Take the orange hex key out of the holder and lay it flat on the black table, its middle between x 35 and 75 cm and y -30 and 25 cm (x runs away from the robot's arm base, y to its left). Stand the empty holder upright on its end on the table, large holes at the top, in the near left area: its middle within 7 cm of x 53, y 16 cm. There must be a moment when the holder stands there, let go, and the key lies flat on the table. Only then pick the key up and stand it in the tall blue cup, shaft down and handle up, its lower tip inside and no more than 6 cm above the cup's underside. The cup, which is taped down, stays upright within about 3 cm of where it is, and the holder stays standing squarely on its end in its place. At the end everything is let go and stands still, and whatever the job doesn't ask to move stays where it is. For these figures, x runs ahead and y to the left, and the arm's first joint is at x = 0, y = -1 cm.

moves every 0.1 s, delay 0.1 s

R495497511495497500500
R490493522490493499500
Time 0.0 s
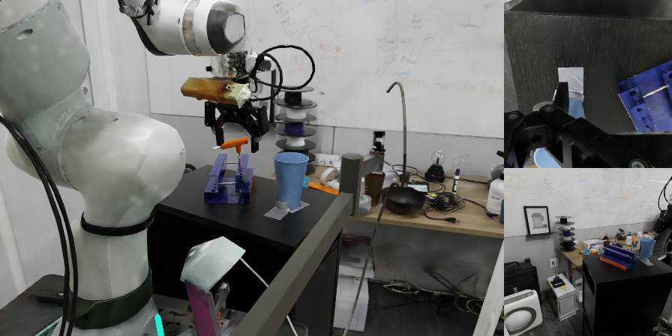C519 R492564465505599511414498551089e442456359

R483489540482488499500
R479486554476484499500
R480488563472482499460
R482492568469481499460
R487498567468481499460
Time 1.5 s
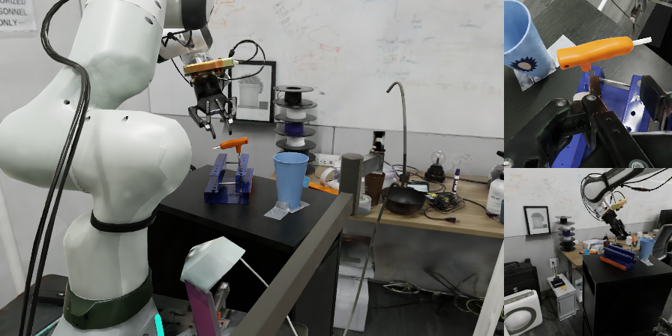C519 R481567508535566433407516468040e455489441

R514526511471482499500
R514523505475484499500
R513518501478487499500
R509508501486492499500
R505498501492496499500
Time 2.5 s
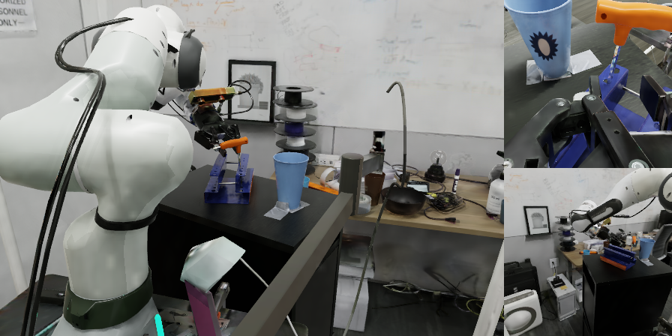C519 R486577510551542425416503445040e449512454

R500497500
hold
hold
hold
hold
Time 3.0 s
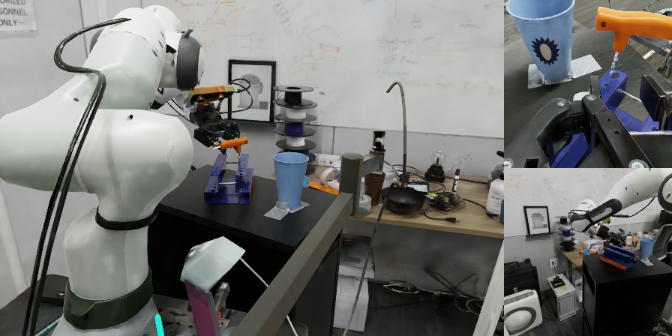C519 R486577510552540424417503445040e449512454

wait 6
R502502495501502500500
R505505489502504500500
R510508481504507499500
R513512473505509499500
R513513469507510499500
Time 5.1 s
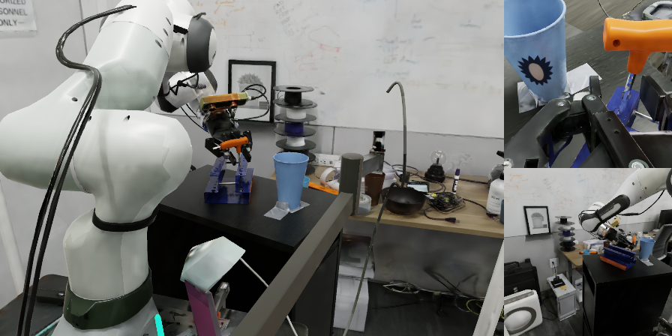C519 R493581501544543421411507454041e455503450

R497502492
R499503492
R499505494
R500505497
R500504500
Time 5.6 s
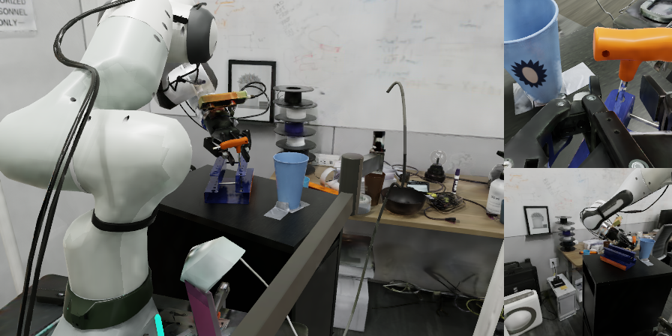C519 R492581498543545422411507455041e456499448

R500501502
R500500503
R500500503
R501500503
R501500503
R501500503
R501500503
R501500503
R501501502
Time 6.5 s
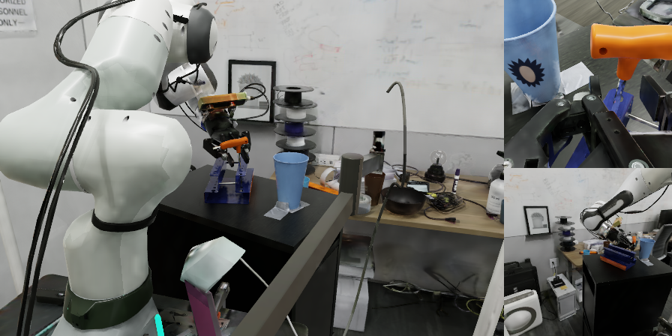C519 R492581499543545422411507455041e456500448

hold
hold
hold
hold
R500498499
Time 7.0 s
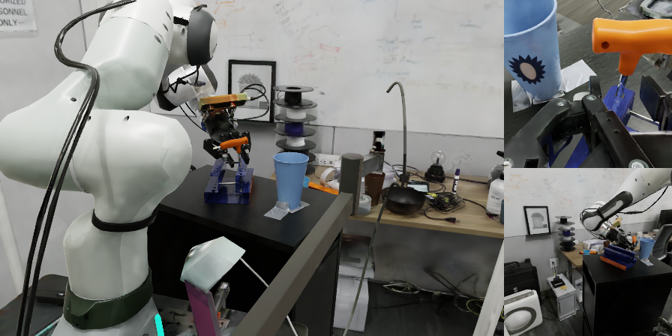C519 R492582499543545422411507455041e456500449

R500497499
R500497499
R500497499
R500497499
R500498499
hold
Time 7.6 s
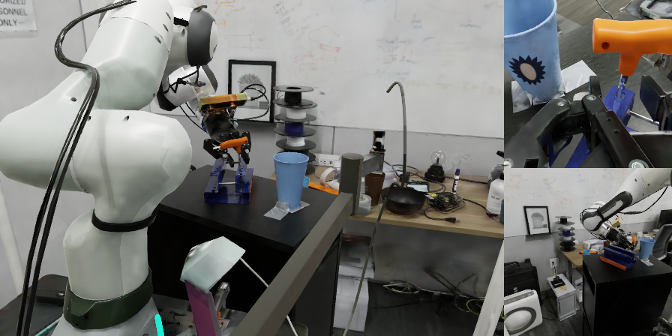C519 R492582499543545421411507455041e456500449

hold
hold
R500499500500500500460
R500499500500500500460
R500499500500500500463
R500499500500500500472
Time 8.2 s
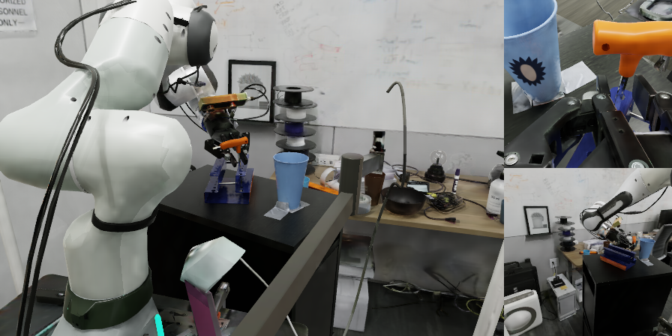C519 R492582499543545421411507455019e456500449

R500499500500500500482
R500499500500500500491
R500499500500500500495
R500499500500500500495
R500499500500500500495
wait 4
R499490499
R499481498
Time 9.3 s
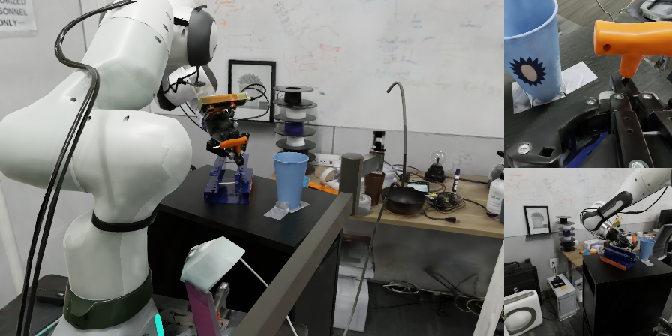C519 R492581499543544421411507455005e456500448

R498465496
R498453495
R498445494
R498442494
R499449494
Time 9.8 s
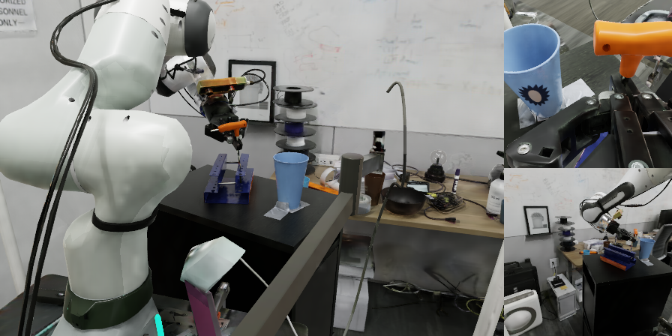C519 R491566498542544421411506456005e455495446

R499458494
R500475495
R501489496
R503498497
R503501497
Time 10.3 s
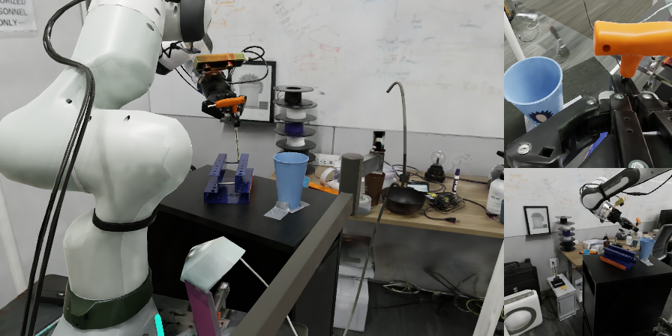C519 R490555497542545421411506456005e454489443

R503502497
R503502497
R502502497
R502501498
hold
hold
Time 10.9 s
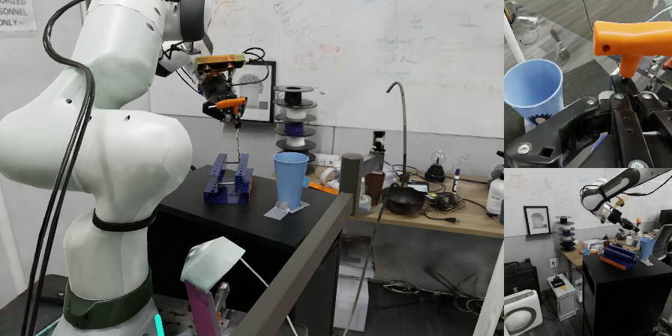C519 R491555496543544421411506455005e454488442

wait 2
R506494492507503501495
R512488484512506502495
R521478469520511503495
R526470456526517505495
R529465448530521506495
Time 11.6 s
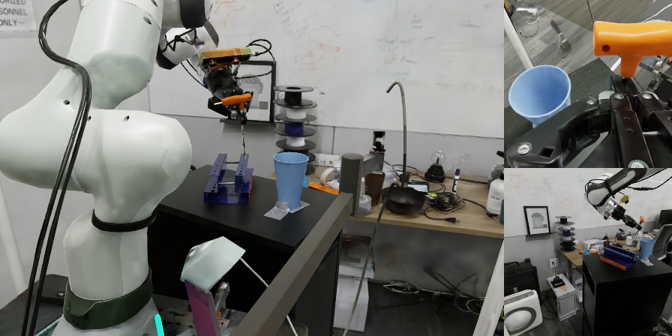C519 R497551492538554425408510461005e456480433

R528463443532522505495
R525466445533523504495
R521472448532523503495
R517480454532524502495
R516487459531525502495
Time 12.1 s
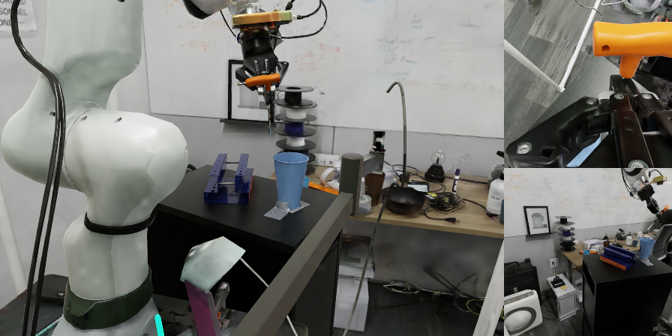C519 R512536474516582444401513491005e459461404

R514498466530525501495
R514505471530526500495
R513520477530526499495
R511532482529527498495
R508549488528526497495
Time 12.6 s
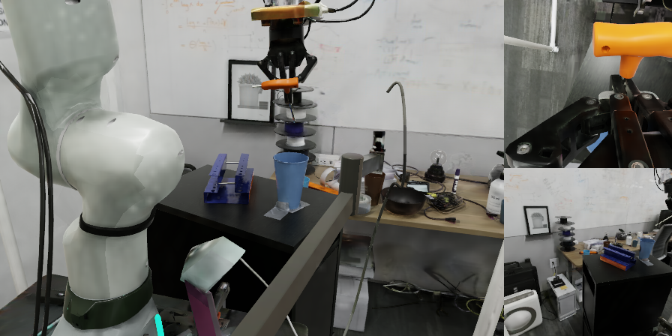C519 R521538462503597475403509523005e454454381

R506561492527526497495
R503571498525524496495
R502576501522522496495
R500578505519520496495
R500578507517519496495
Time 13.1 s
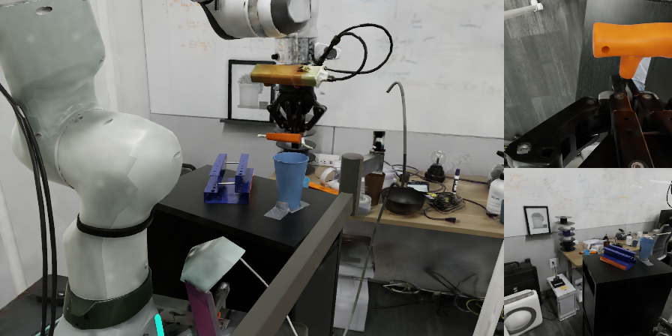C519 R523565460505600504412503547005e452454372

R502578510515517496495
R505579512513516496495
R508576513511514496495
R509573514509513497495
R510560513505509498495
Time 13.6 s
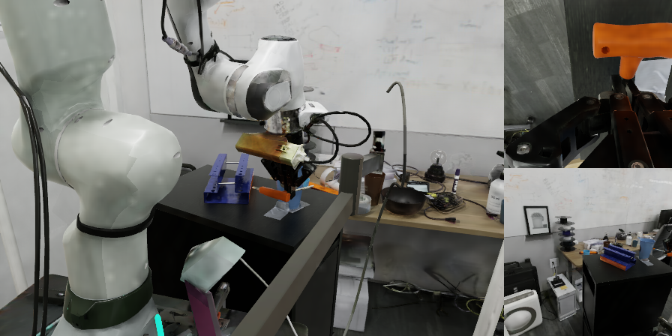C519 R521594461512597521420497560005e457455382

R511549513502506498495
R511533513501503498495
R511521515
R511511516
R512505514
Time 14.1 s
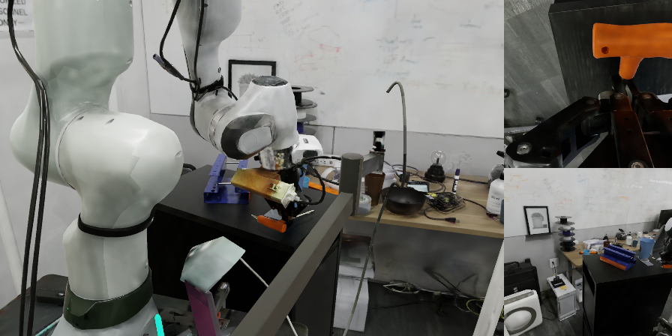C519 R521607461515597521422498563005e464458397

R512502513
R511501513
R510501513
R509501513
R508502511
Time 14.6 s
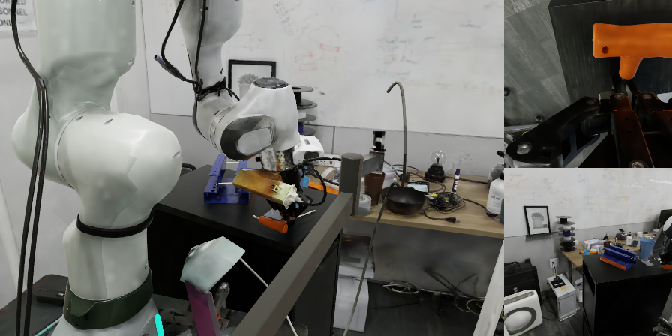C519 R523607462515596522423498563005e465459398

R506502507
R503503503
hold
hold
R498499499
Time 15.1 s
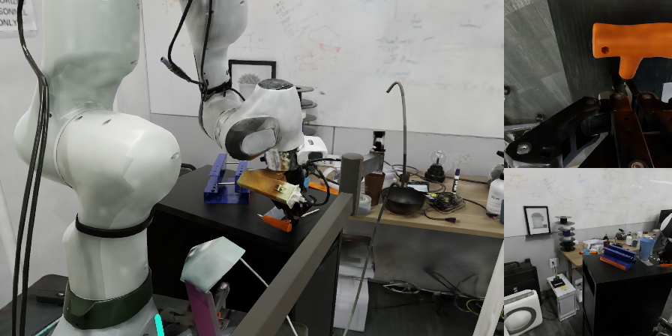C519 R525608464515596522423497564005e466460401

R498498499
R498498499
R498498499
R498498499
R498498499
R498498499
R498498499
R498498499500500501525
R498498499500500501525
R499498499500500501523
R500499499500500500514
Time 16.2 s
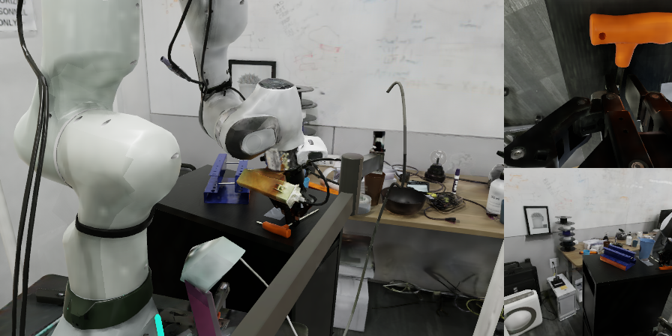C519 R524608464514596522423496564025e466460400

R500500499500500500506
hold
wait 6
R499493498
R498485497
R490471499502497500520
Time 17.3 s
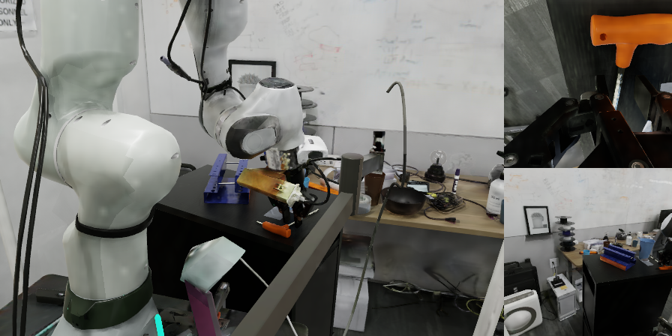C519 R525607463514596522422497563030e465459397

R480458503504494501520
R465450515507489502517
R453446525509486502508
R445449536510483501500
R440455542509482500500
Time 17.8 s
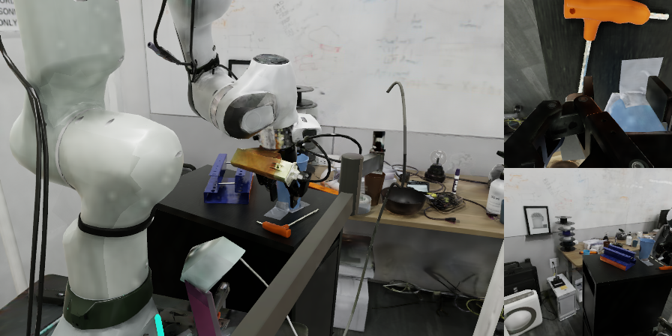C519 R515592470510595530414493551051e458455386

R439463548508483499500
R439470552508483498500
R440477555507484497500
R443482559507484496500
R448489563507483494500
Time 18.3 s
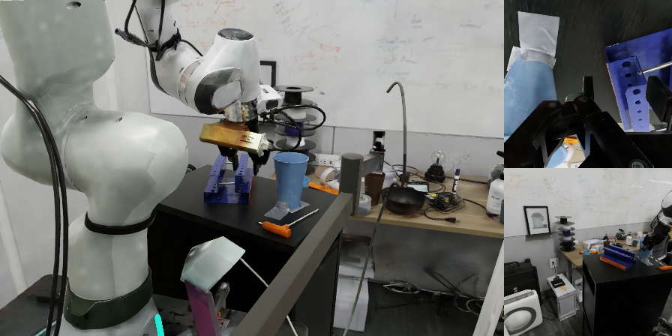C519 R491580487504592540405491529050e452454380

R451495567507482493500
R461505562505483492500
R470513556504485492500
R485514541503490494500
R495512529502495496500
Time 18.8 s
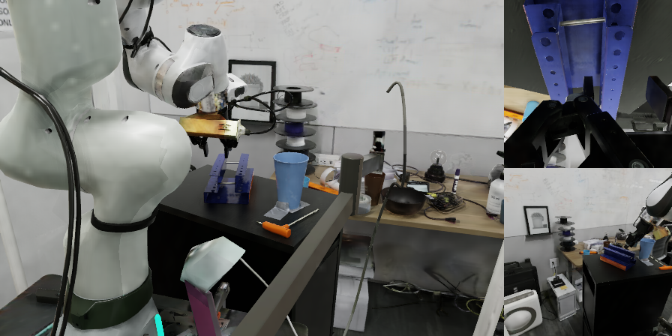C519 R475579504501589546400497507050e451454386

R501508520502499497500
R503504515
R502503512
R501502511
R500503510
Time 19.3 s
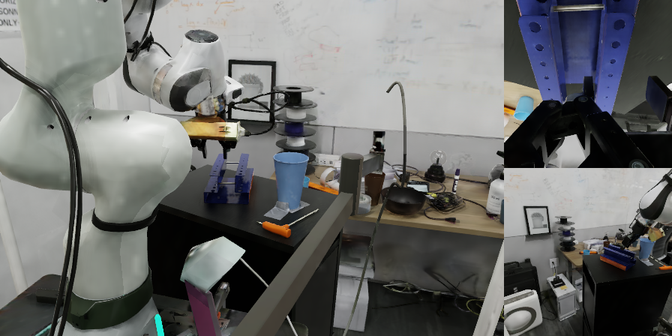C519 R475580507502589547400499505050e451455392

R500503508
R500503505
R500501502
hold
hold
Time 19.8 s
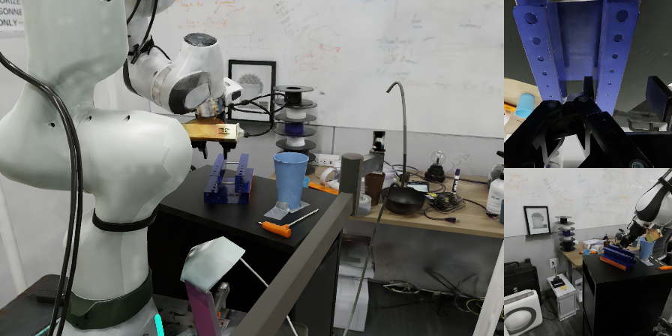C519 R475581509503588547400500506050e451456395

R500498498
R500498498
R500498498
R500498498
R500498498
R500498498
R500498498
R500504500
R500510502
R499519506
R499527512
R499532516
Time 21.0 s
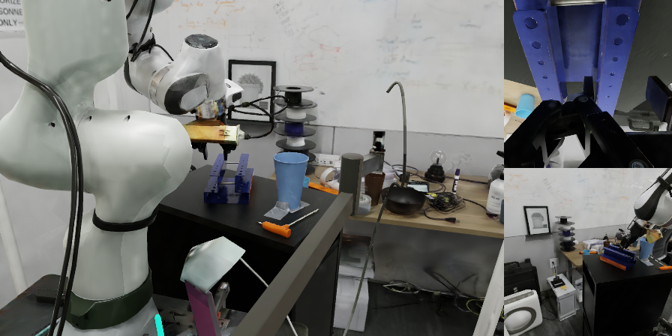C519 R475583509502588548400499506050e451457397

R501534518
R503529517
R506523514
R507516511
R507510509
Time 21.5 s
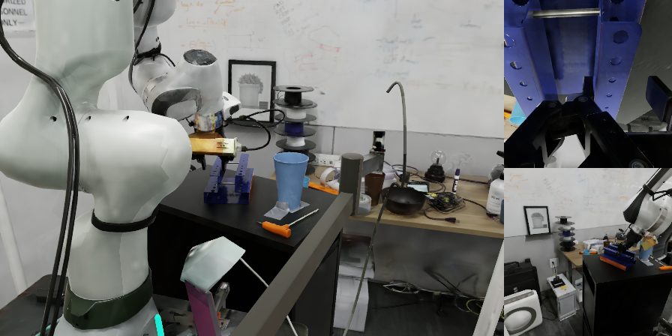C519 R474591512502588547400499506050e451459405

R506507507
R505505506
R504505505
R504505504
R504506504
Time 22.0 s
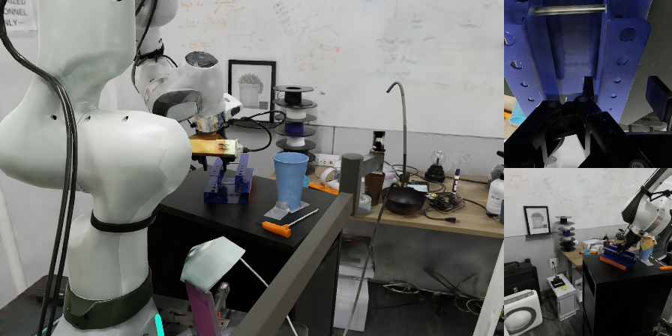C519 R474591513502588547400499506050e452460407

R503505503
R502503502
hold
hold
R499498499
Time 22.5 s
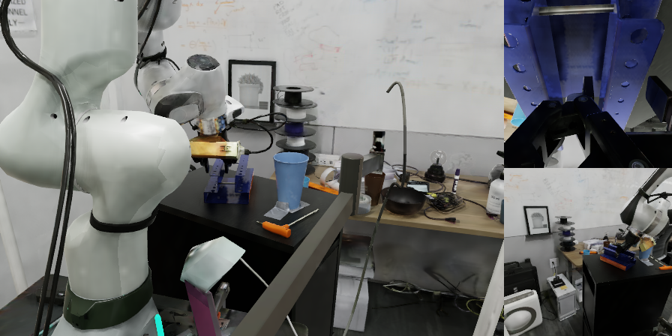C519 R475593514503588547400500506050e453461409

R499498499
R499498499
R499498499
R499498499
R499498499
R499499499
R499499499
R499499499500499500460
R499498499500499500460
R499499499500499500460
R499499498500500500463
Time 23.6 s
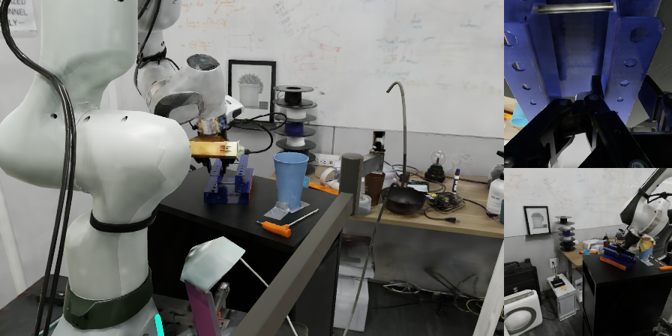C519 R475593514503588547400500506029e453461409

R499499498500500500472
R499500498500500500474
R499500498500500500474
R499500498500500500474
R499500498
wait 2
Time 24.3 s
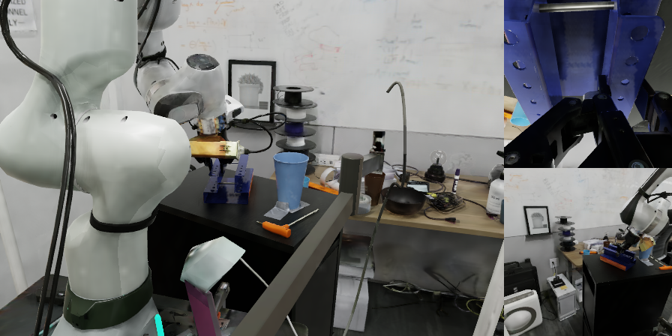C519 R475593514503588547400500506027e452461409

hold
R501493499
R501486500500500501490
R499475500497503505490
R496464501495507510490
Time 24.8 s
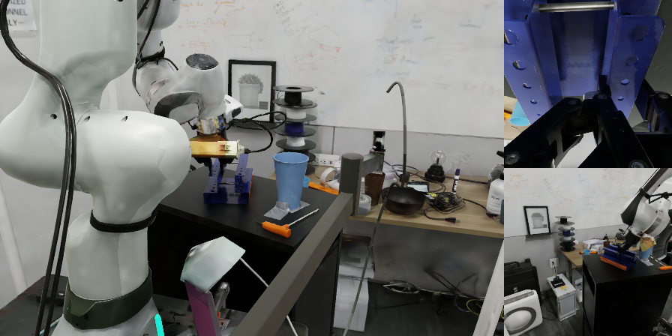C519 R475592513502589546400500505027e452460406

R490455502491512516490
R486450500488516521490
R482449501485519523490
R482450505483520523490
R480454509481521521490
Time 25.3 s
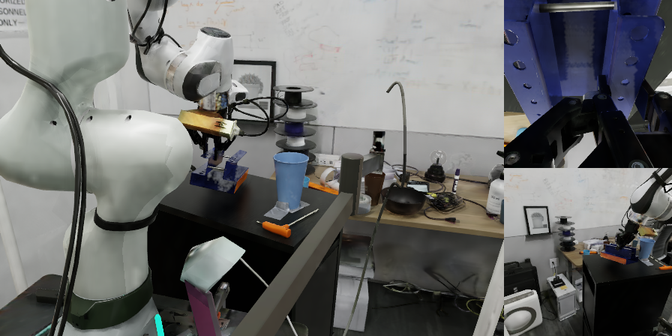C519 R469579512486594532405478522027e453457397

R480459512478521519490
R479465513476521517490
R479469514475522515490
R480477516473523513490
R481483518472523511490
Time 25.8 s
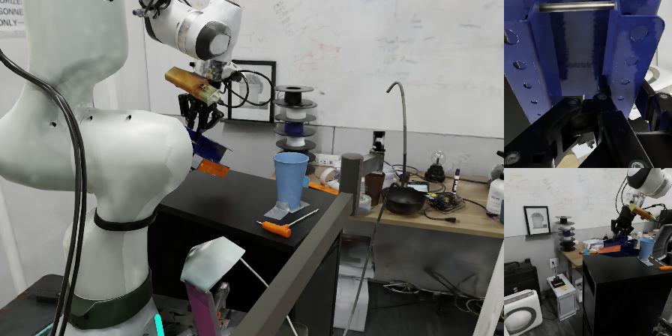C519 R457565512468594513421466550027e453457397

R480491519471524510490
R478496520470524509490
R477504520470525509490
R477509520470526509490
R480517519471526509490
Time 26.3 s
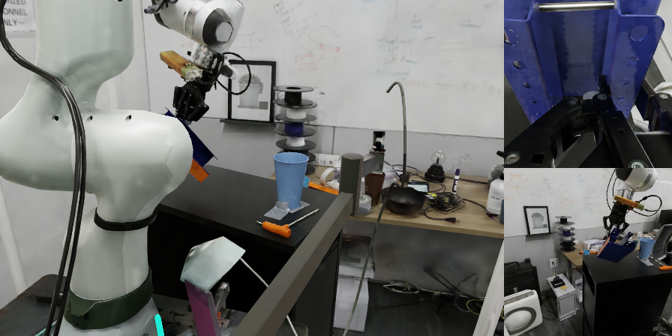C519 R447563515455589493442477578027e454461409

R483522517471526509490
R488524514474523507490
R494523512477520506490
R500515510483514503490
R504506508488510502490
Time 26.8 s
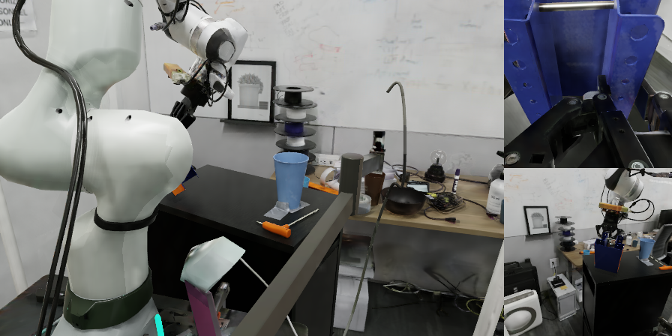C519 R441572518443581484464493593027e455467420

R505499506491506500490
R505495504493505500490
R505495503493504500490
R505497502494504500490
R505499502495503499490
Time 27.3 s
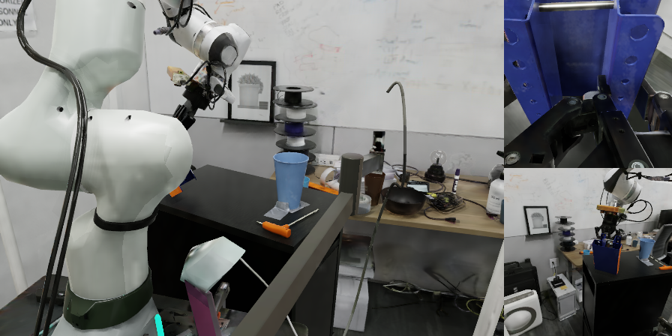C519 R441571519442580482467497594027e455470423

R503501502496502499490
R501502502
R500502501
hold
hold
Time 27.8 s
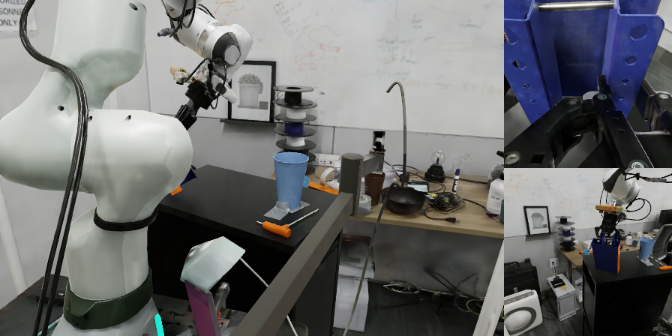C519 R442572520442579481470501595027e456471425

R500500498
R500499498
R500499498
R500499498
R500499498
R500499498
R501499498
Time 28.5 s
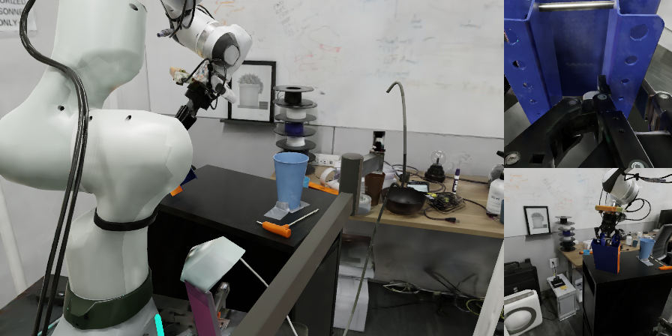C519 R442572520442579480469501595027e456471425

R501499498
R500499499
R500499499
R499499499
hold
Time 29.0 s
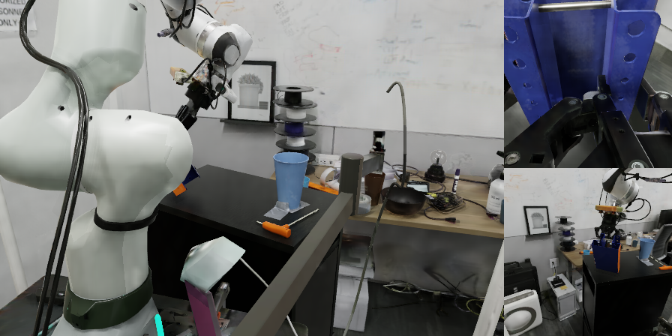C519 R442572520442579481469501595027e456471425

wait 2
R500501498
R500501498
R499504498
R498507498500501501490
R499510499500502503490
R500512501499502504490
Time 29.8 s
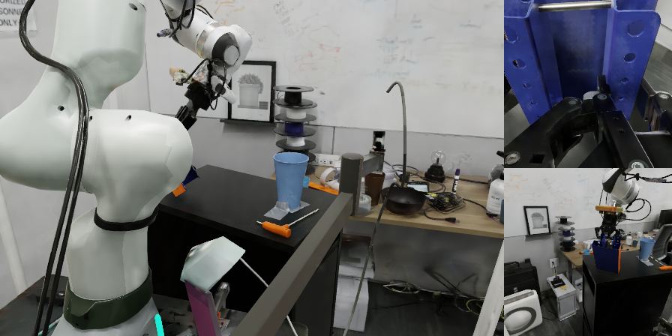C519 R442573518442579480469502595027e456471425

R506512505499502509490
R512511510498502514490
R519511513496501519490
R524511517496500522490
R526512521496500524490
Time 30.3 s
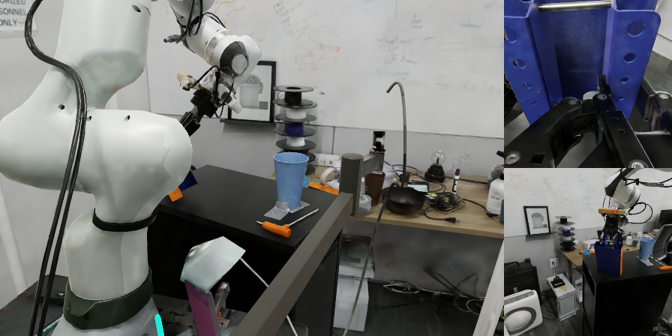C519 R445575517433570477471504596027e460476429

R524514523496499525490
R520514522496499523490
R517514522497499522490
R513512520498499518490
R509510518499499515490
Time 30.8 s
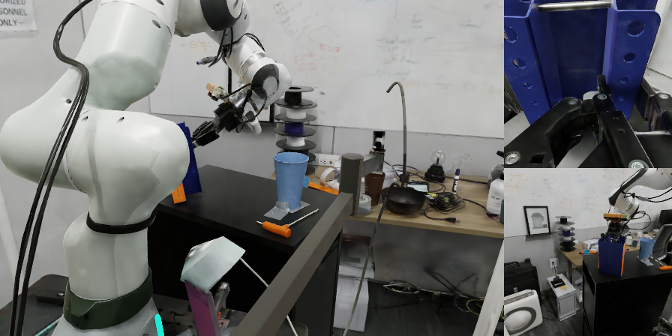C519 R453579519418551473471504596027e470488439

R506507516501499511490
R503505514502499507490
R501504512502500506490
R500504511502500505490
R500504509502500505490
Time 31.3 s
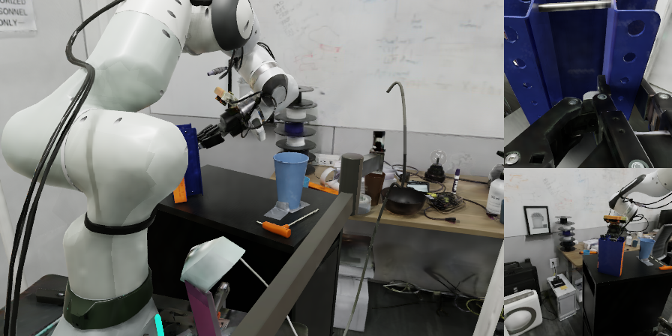C519 R454579521416547472470504595027e473496442

R500504508502501505490
R501504507501501504490
R502503505501501503490
R502503503
R500502502
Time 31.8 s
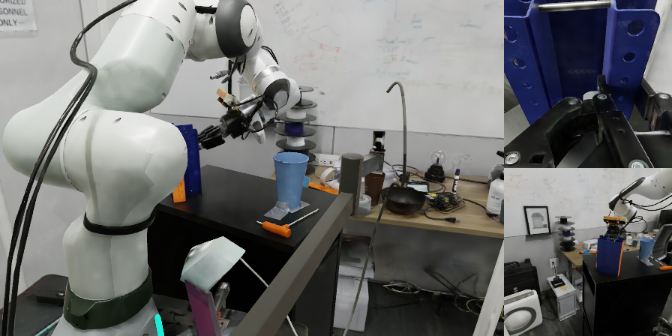C519 R455580523414543473470501595027e475498443

hold
hold
hold
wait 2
R500501500500500499522
R500501500500500499522
